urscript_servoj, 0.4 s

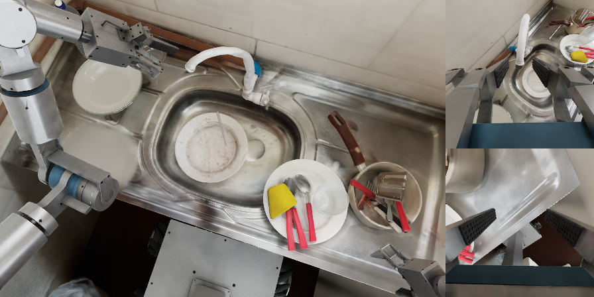R joints 138 -103 -59 -115 -54 141 -19, 340 -403 62, 1 0 -100, -68 -74 -1, 93. L joints -153 -101 85 -85 -23 118 32, 640 234 271, 37 -52 -77, -81 -59 0, 48. Camera 307 18 912, 25 8 -96, 30 -96 0
servoj([2.4148, -1.7976, -1.0310, -2.0025, -0.9499, 2.4691, -0.3254]) # right
rq_move(2) # right
servoj([-2.6725, -1.7550, 1.4881, -1.4769, -0.3951, 2.0632, 0.5666]) # left
rq_move(124) # left

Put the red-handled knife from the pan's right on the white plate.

servoj([2.5190, -1.8108, -1.1289, -1.9301, -0.9666, 2.4507, -0.5913]) # right
servoj([-2.6631, -1.7598, 1.4901, -1.4855, -0.3935, 2.0672, 0.5631]) # left
rq_move(119) # left
